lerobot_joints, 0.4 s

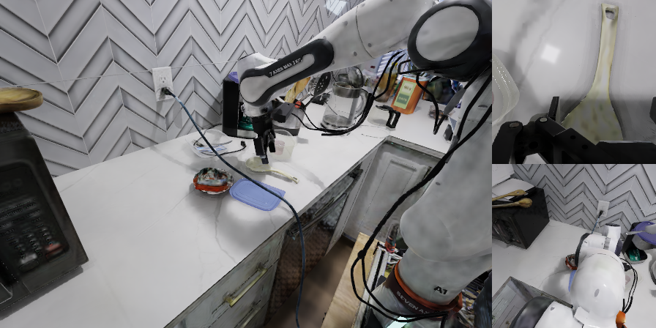R joints -38 14 28 -110 -14 106 -20, 507 -140 61, -32 -8 -94, -26 96 1, 88. Camera 163 511 504, 47 -69 -55, -80 -60 7
{"j1.pos": -37.9, "j2.pos": 14.1, "j3.pos": 27.8, "j4.pos": -109.7, "j5.pos": -13.9, "j6.pos": 105.6, "j7.pos": -20.0, "grip.pos": 100}

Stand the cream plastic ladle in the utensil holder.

{"j1.pos": -30.5, "j2.pos": 30.2, "j3.pos": 26.6, "j4.pos": -88.7, "j5.pos": -21.5, "j6.pos": 87.4, "j7.pos": -14.0, "grip.pos": 100}
